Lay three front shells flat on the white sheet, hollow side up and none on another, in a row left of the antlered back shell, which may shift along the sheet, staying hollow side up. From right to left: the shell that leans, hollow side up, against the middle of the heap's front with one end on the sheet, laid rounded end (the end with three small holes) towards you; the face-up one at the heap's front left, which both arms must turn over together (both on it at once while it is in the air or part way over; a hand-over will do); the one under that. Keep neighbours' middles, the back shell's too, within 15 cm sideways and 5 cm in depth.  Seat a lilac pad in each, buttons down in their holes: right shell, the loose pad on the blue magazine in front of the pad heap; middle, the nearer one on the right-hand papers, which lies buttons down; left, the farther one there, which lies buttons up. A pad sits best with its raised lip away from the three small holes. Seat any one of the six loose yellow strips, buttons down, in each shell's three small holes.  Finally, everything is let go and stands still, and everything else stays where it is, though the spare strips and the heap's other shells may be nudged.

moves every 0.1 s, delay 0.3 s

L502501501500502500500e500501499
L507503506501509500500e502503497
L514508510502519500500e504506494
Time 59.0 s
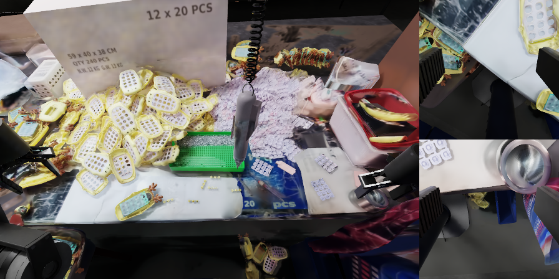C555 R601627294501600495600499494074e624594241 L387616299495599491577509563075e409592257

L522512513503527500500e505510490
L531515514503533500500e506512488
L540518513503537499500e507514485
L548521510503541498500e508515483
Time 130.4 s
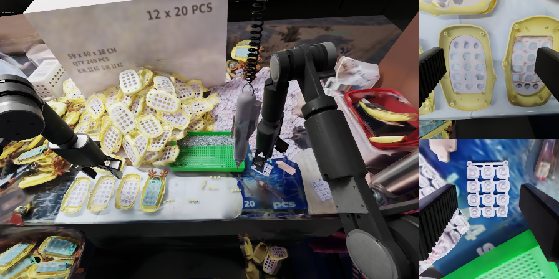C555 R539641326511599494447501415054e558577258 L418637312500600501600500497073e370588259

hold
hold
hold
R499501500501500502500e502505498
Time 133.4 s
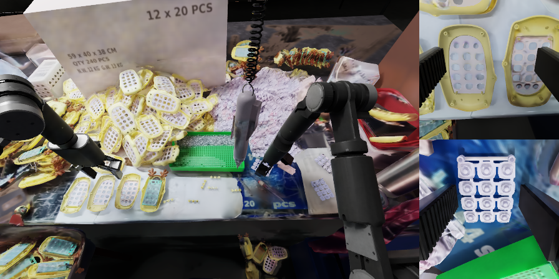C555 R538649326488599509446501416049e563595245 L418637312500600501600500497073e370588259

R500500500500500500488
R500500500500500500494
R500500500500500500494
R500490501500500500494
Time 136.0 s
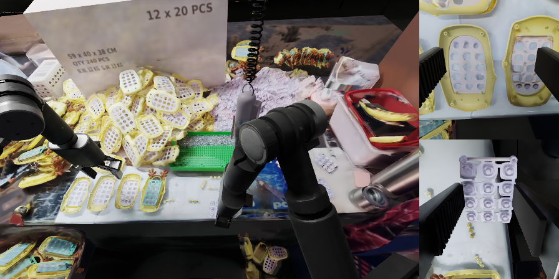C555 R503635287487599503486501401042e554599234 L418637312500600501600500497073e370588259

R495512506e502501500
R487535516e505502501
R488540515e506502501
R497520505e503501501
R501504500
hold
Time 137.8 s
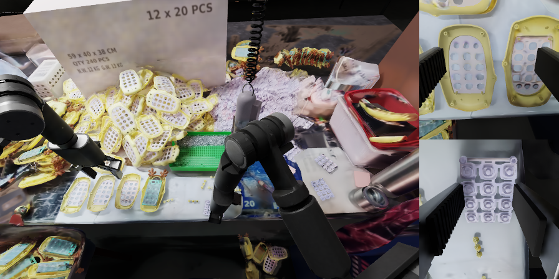C555 R499648292487599503486501401042e559599237 L418637312500600501600500497073e370588259

hold
hold
R500500500500500500514
R500500500500500500514
R500500500500500500511
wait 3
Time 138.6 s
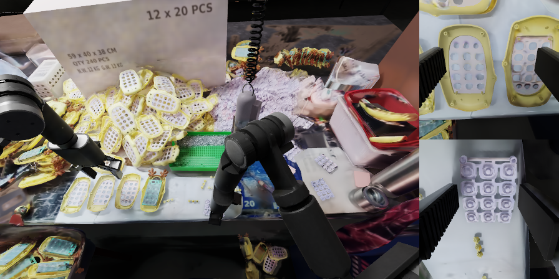C555 R499648292487599503486501401054e559599237 L418637312500600501600500497073e370588259

hold
R500492500
R500486500
R517475495
R535465489e530500514
R524480496504477500500e538495523
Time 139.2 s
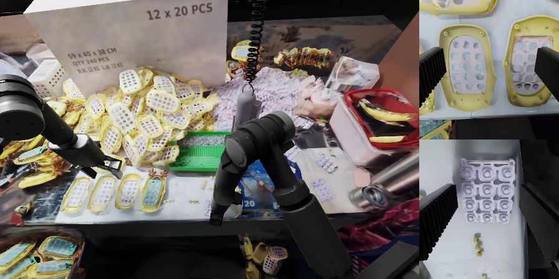C555 R499646292488599502486501401054e561599238 L418637312500600501600500497073e370588259

R509497505508453499500
R505501503508449498500
R504500503508449498500
R504500503507450498500
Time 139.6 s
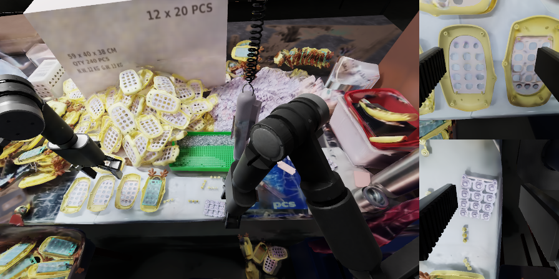C555 R506637288486599502524505403054e571596244 L418637312500600501600500497073e370588259

R504500503507450498500
R504500503508449498500
R504500503508449498500
R503500502504473499500
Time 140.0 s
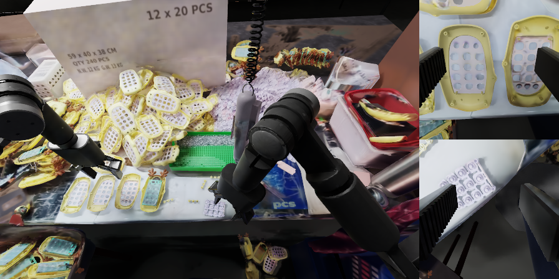C555 R507637288486599502587513452054e580590252 L418637312500600501600500497073e370588259

R503500502501497499500
hold
hold
R503500502e502500500
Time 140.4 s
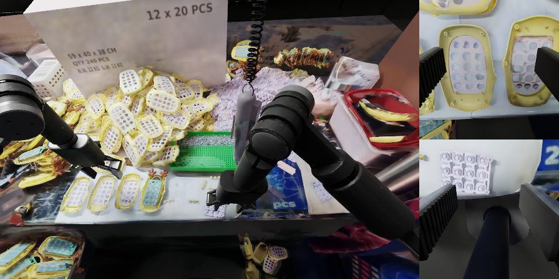C555 R508637288487599503599513495054e586586256 L418637312500600501600500497073e370588259

R513503507499498499500e507500501
R528506513499496497500e514499501
R541507518499495496500e521498502
R551508522498494495500e526497502
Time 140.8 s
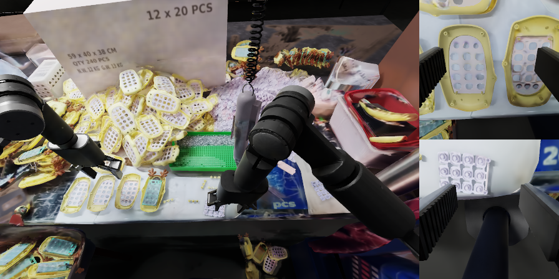C555 R510637289488599502599512497054e588585256 L418637312500600501600500497073e370588259

R561508524497493494500e529497501
R567506523497493495500e532496500
R570505521496493496500e535495499
R571503518496492496500e535493498
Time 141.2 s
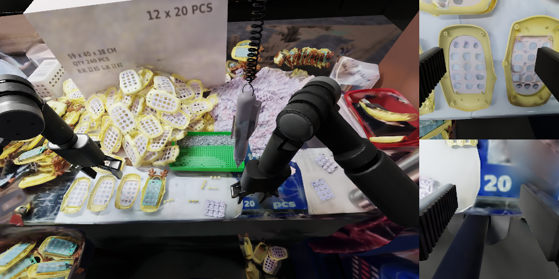C555 R534641298496600498599504511054e599584256 L418637312500600501600500497073e370588259

R569500515496493496500e533493498
R565499512496494497500e531492497
R557497509497495498500e528493496
R549496506497496498500e523494496
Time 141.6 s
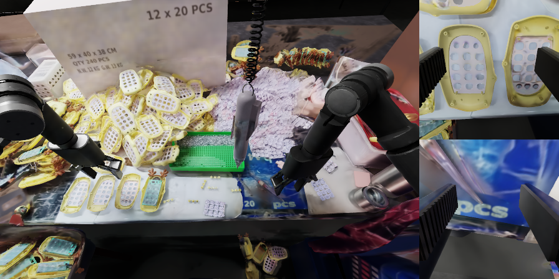C555 R560642304502600492597500523054e611582256 L418637312500600501600500497073e370588259

R536497504498497499500e517495497
R521498502e511497498
R509499501e504499499
R502500500
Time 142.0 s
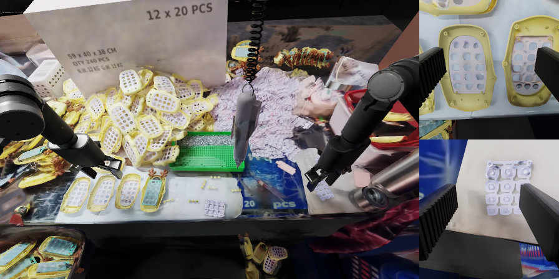C555 R580640306504599488595499530054e620580254 L418637312500600501600500497073e370588259

hold
hold
hold
L512502499e506500502
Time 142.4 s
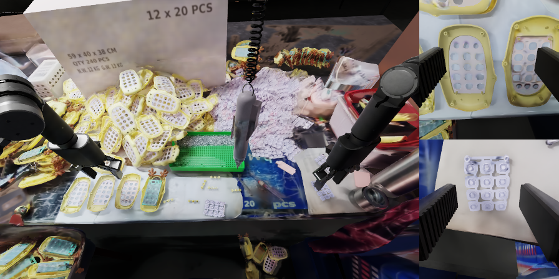C555 R582640307504599488595499530054e622579254 L418637312500600501600500497073e372588259

L546509497498502498500e524499509
L586514492497505496500e547497516
L615514485497506496500e565493519
L627511476498507497500e576487518
L625505469500507498500e578482514
L609499468502507499500e571478508
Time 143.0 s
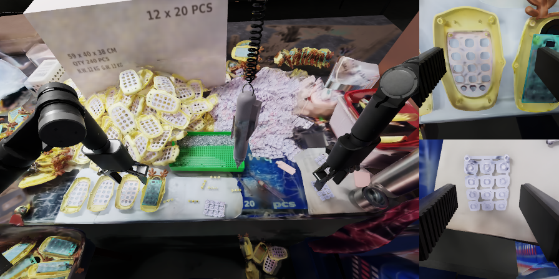C555 R582640307504599488595499530054e622579254 L450643307504600496600496494073e388586263

L584496473503506499500e558480503
L550496483503503500500e535487500
L519497493e514494500
L504499498
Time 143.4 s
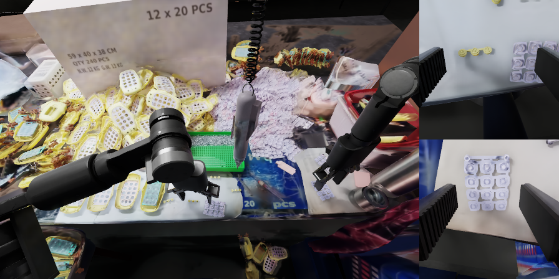C555 R582640307504599488595499530054e622579254 L495644294506600498599494485073e414579267

hold
hold
hold
L500506500e499503499
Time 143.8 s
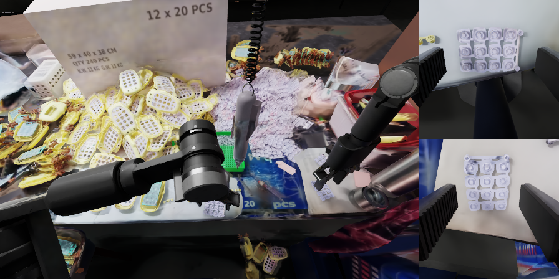C555 R582640307504599488595499530054e622579254 L500644292506600499599494484073e421578266

L500518499e498508496
L500520499500499500500e498509495
L499511498e498505497
L499502499
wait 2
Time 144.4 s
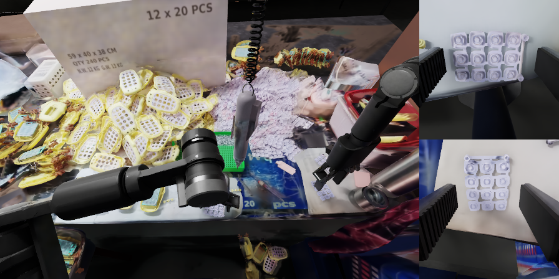C555 R582640307504599488595499530054e622579254 L500649292506600499599494485073e420579266

hold
L500500500500500500495
L500500500500500500495
L500500500500500500495
L500500500500500500494
L500500500500500500494
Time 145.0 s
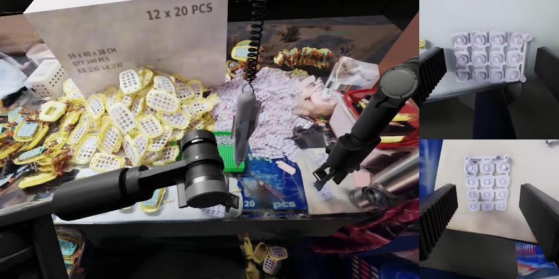C555 R582640307504599488595499530054e622579254 L499649292506600499599494485069e420579266

L500500500500500500494
L500500500500500500494
L500500500500500500494
L500500500500500500494
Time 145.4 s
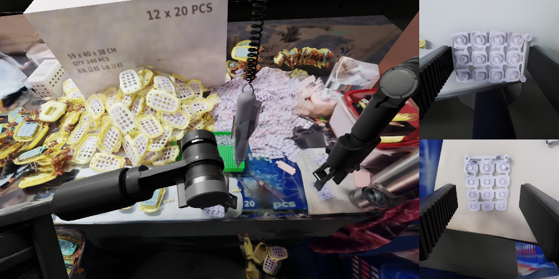C555 R582640307504599488595499530054e622579254 L499649292506600499599494485062e420579266

L500500500500500500494
L500500500500500500495
L500500500500500500495
L500493500500500500507
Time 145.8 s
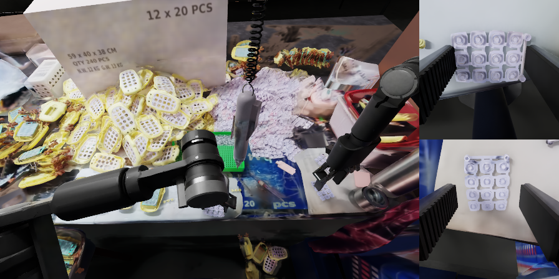C555 R582640307504599488595499530054e622579254 L500649292506600499599494485059e420579266

L500486500
L483475493e492511494
L466466488e480518493
L463466484
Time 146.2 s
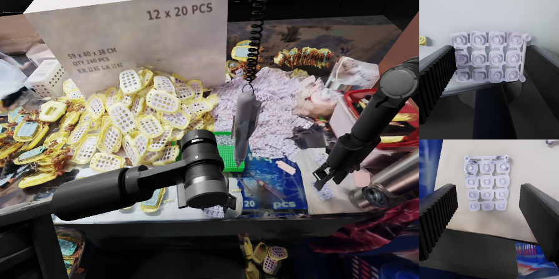C555 R582640307504599488595499530054e622579254 L499647292505600499599495485059e419580266

L461465486
L477480494499476499500
L495495500498453499500e514519483
L502501497496450500500e522520479
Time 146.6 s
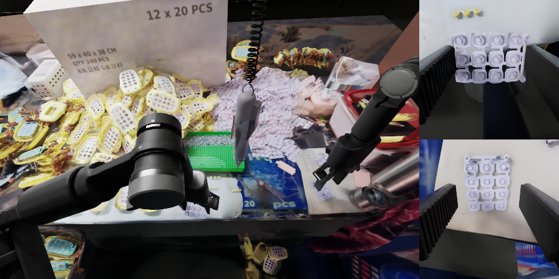C555 R582640307504599488595499530054e622579254 L483631286505600499599495485059e414584264

L505501495496449499500
L504500497498472499500
L503501497499496499500
hold
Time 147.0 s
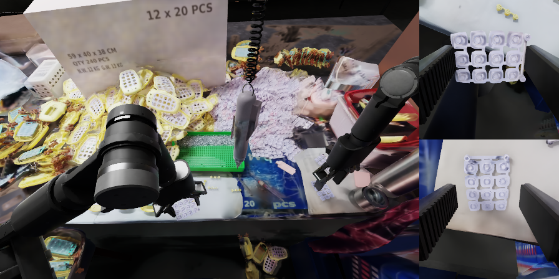C555 R582640307504599488595499530054e622579254 L481630287505600500579496561059e416589259

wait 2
L491504505499495500500e494502500
L465513518499481501500e475510497
L432523530499465502500e454517493
L408528535500457502500e439520488
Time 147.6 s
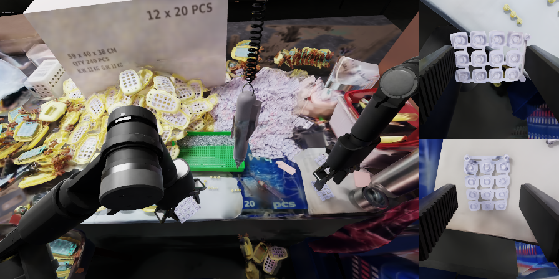C555 R582640307504599488595499530054e622579254 L478631288506600499572497569059e412593256

L398526533502456503500e435518484
L406519525503462504500e444512484
L436511514502476503500e463506489
L473505505500491501500e485502495
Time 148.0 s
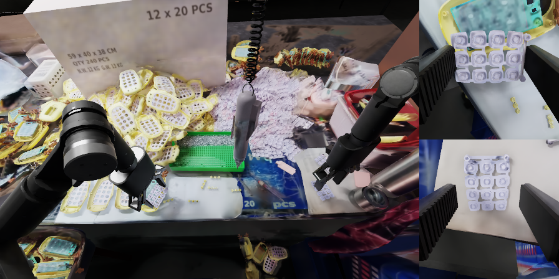C555 R582640307504599488595499530054e622579254 L442641303502600504518496598059e396598253

L494501501
hold
hold
hold
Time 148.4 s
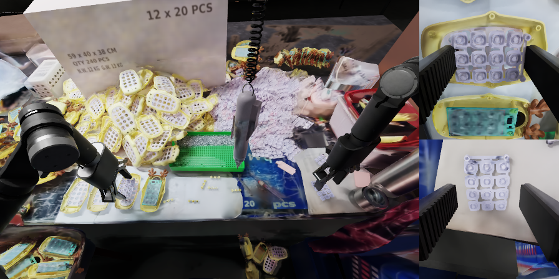C555 R582640307504599488595499530054e622579254 L431643306499600505503495600059e385600250

L500505500e499502498
L499514501501500501500e497505494
L499515501e497505493
L499508499e498503496
L500502500
hold
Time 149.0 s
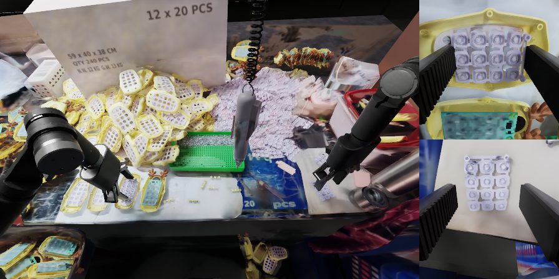C555 R582640307504599488595499530054e622579254 L431647306499600506503494600059e385601249

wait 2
L499501500
L500502499
L500502499
L499502500
L500502500
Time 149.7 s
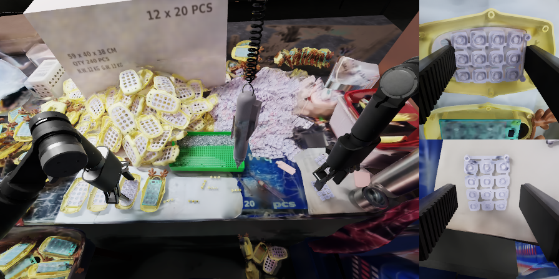C555 R582640307504599488595499530054e622579254 L431648306499600506503495600059e385601249

L500503500
L499503500
L500500500
L500500500
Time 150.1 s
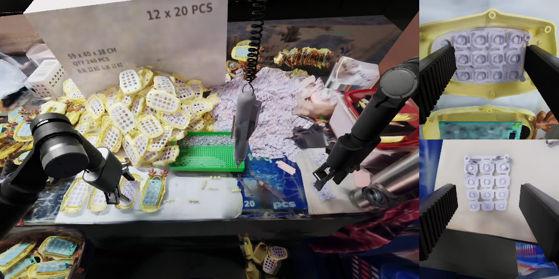C555 R582640307504599488595499530054e622579254 L431648306499600506503494600059e385602249

L500500500
L500499500
L500498500
L500498499
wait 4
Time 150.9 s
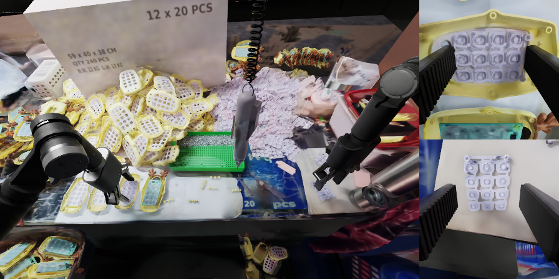C555 R582640307504599488595499530054e622579254 L431648306499600506504495600059e385602248

L500500500500500500516
L500499500500500500516
L500500500500500500512
hold
hold
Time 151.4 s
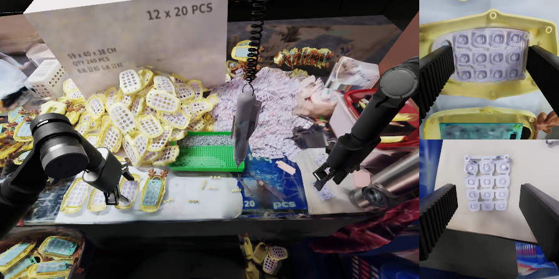C555 R582640307504599488595499530054e622579254 L431648306499600505504495600070e385602248

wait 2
L500493500
L500486500
L515473501
L531463501
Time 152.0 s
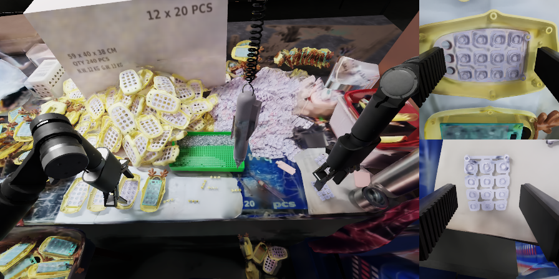C555 R582640307504599488595499530054e622579254 L430648305498600505504495600073e386601250

L523476503501524500500
L508492502500548502500
L496499502500551504500
L496499503500551504500
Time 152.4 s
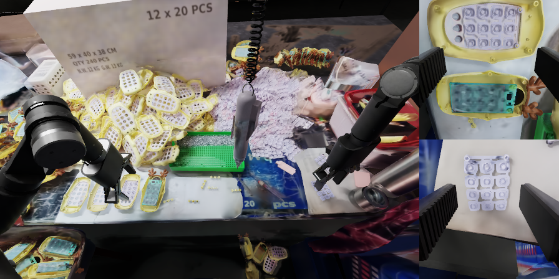C555 R582640307504599488595499530054e622579254 L439636305500600505531495595073e388595256

L495499502500527503500
L496499502501504501500
hold
hold
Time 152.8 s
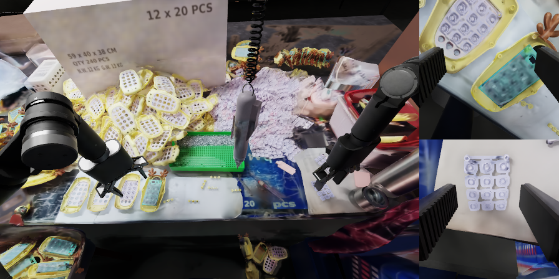C555 R582640307504599488595499530054e622579254 L439636305499600505576498565073e382590260

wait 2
R500508499e500503498
R501523497e501509493
R501526495499499500500e501511492
R501514496e500506496
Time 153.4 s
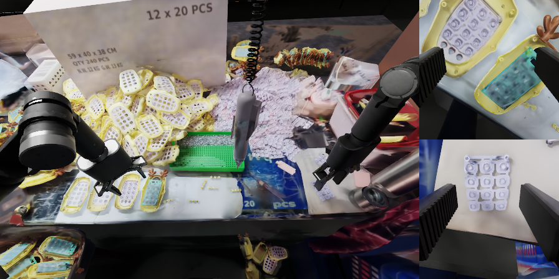C555 R582642307504599488595500530054e622580253 L438636305499600505576497564073e381589261

R500503498
hold
hold
hold
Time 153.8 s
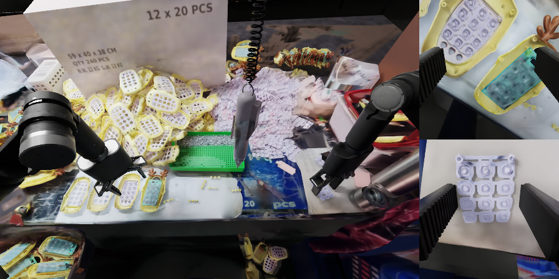C555 R583647306505599487595500530054e622582251 L438636305499600505576497564073e381589261

R500500500500500500494
R500500500500500500494
R500500500500500500488
R500500500500500500488
R500500500500500500488
R500500500500500500488
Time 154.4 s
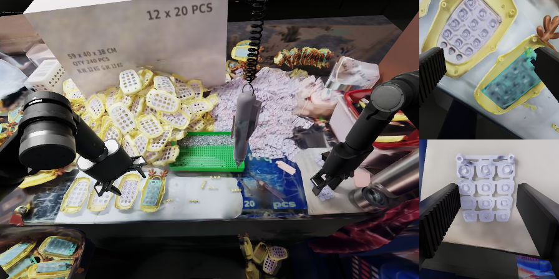C555 R583647305504599487595500531044e622582251 L438636305499600505576497564073e381589261

R500500500500500500494
R500500500500500500494
R500490500500500500494
R500480501500500500504
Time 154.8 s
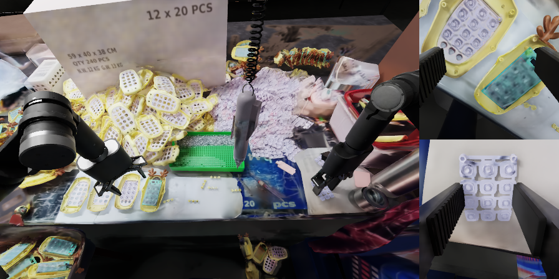C555 R582647306504599487595500531042e622582252 L438636305499600505576497564073e381589261

R487471489
R474464475
R482479485502523497500
R494495499503546494500
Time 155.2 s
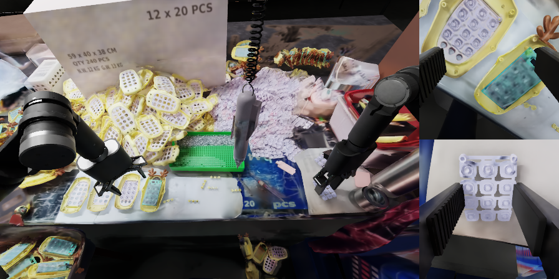C555 R581641303505599486595499530042e621582252 L438636305499600505576497564073e381589261

R497501499503550494500
R496501499503550494500
R496501498502550494500
R496501499502550495500
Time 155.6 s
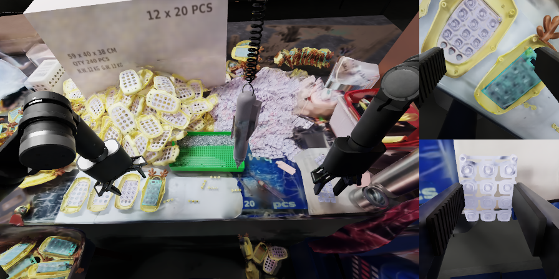C555 R577635299506599488592490463042e614586252 L438636305499600505576497564073e381589261

R497501499503551495500
R497501498502551494500
R496500499502550494500
R495500499503550494500
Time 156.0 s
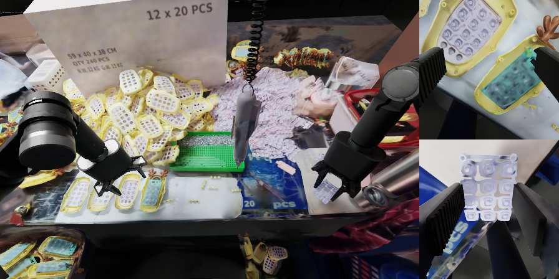C555 R577635299505599488534487407042e605592250 L438636305499600505576497564073e381589261

R495501499501527498500
R496501499500503501500
hold
hold
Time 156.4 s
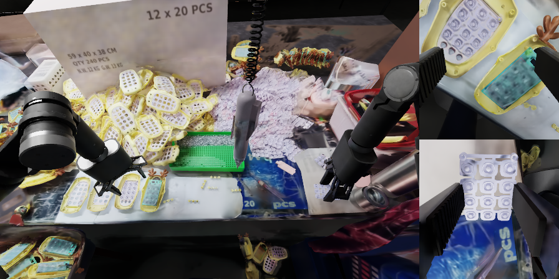C555 R576635299505599488480489403042e597595248 L438636306499600505576497564073e381589261

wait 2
R492501501e497500500
R470503502502499501500e489500500
R444504501505498503500e480501499
R421504497507497505500e473501498
R405503490507496507500e468500498
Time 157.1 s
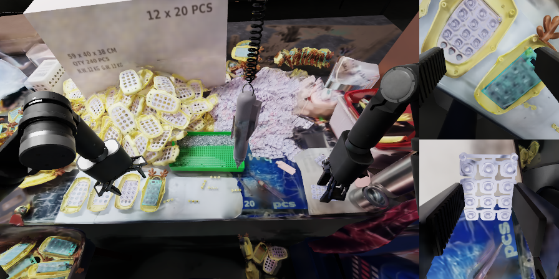C555 R571636300504599489480490403042e594596248 L438636306499600505576497564073e381589261

R399500481506496508500e466498498
R402497473505497508500e467497498
R413495469503497508500e471496497
R433495471502497507500e477497498
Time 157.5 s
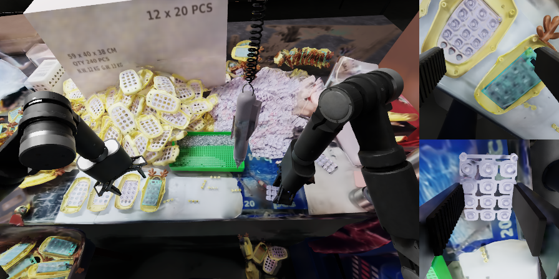C555 R532637297494600499483499401042e583596248 L438636306499600505576497564073e381589261

R461497481501497504500e486498498
R486499493e495499500
R497499499
hold
